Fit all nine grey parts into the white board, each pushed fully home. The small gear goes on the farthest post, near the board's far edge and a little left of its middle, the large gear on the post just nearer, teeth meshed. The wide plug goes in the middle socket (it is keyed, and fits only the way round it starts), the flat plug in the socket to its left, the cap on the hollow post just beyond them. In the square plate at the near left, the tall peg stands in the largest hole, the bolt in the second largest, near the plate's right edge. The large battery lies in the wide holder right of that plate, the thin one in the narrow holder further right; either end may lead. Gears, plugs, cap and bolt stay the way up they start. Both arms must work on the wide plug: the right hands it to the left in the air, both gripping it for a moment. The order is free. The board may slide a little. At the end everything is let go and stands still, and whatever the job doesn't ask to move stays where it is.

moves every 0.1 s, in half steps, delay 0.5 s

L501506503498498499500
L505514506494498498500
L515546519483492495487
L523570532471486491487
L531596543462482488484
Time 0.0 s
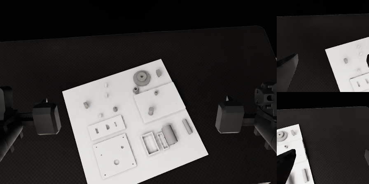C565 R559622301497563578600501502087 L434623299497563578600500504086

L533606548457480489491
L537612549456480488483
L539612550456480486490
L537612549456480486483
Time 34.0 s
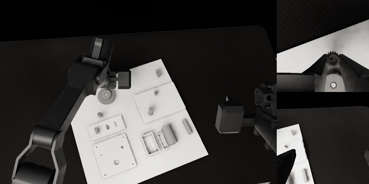C565 R559622301497563578600501503087 L469681341502591541600498500012

L502500501
L501502503
L501502504
L499502504
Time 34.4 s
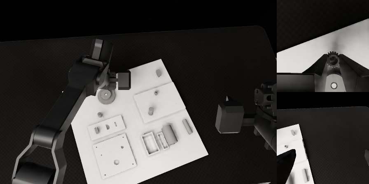C565 R559622301497563578600501503087 L469682341502591541600498500012

L497502501
L497502497
L499502497
L501502496
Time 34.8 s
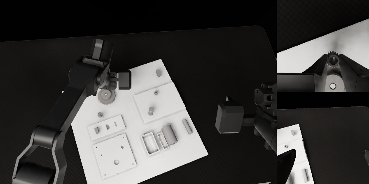C565 R559622301497563578600501503087 L470682342502591541600498499012

L501502496
L500506500
L501510503
L501512503
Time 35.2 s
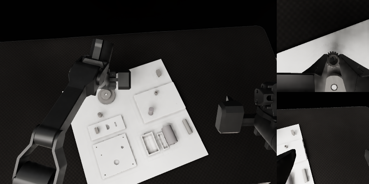C565 R559622301497563578600501503087 L469683342502591541600498500012

L500512500
L501512498
L501514496
L501514496
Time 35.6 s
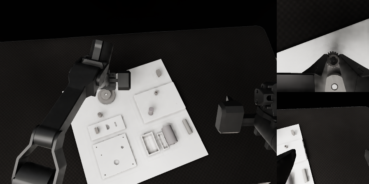C565 R559622301497563578600501503087 L469683341502591541600498500012

L499514497
L501508498
L501504498
hold
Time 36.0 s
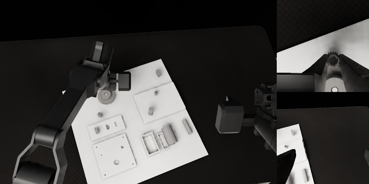C565 R559622301497563578600501503087 L469685341502591541600498500012

L501504498
L501504498
hold
L501500498500500500514
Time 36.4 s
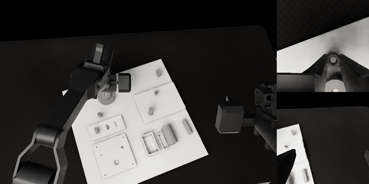C565 R559622301497563578600501503087 L469687341502591542600498500012

L501500498498500499514
L498494499497500501508
L497486501
L497474501
L498468499
L509474499503502499500
L517486499503506499500
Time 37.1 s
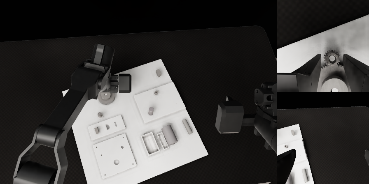C565 R559622301497563578600501503087 L469687341501591541600499499026

L549494492503518499500
L581492488504528499500
L611490480506538500500
L622486479506542500500
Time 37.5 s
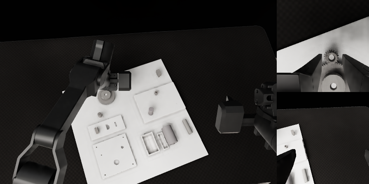C565 R559622301497563578600501503087 L469683341501591540600499499025

L627486477506544500500
L626486479507542498500
L604492482504536499500
L584496486504528499500
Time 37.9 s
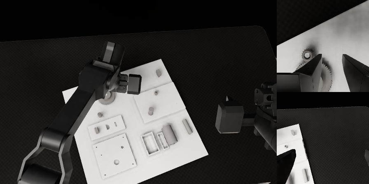C565 R559622301497563578600501503087 L481681339508591542599498486025

L544504493502516501500
L518510497502506501500
L504508501
L501506503
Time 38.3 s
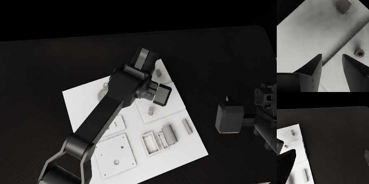C565 R559622301497563578600501503087 L506679334521589541590498457025

hold
hold
hold
hold
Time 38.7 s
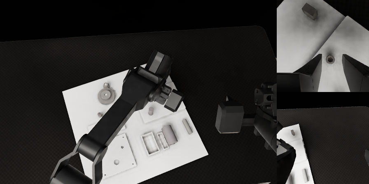C565 R559622301497563578600501503087 L514681332525588539586499448025

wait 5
L498504499
L498508499
L497516501
L497522503
L499518502
L500514500
L500504500
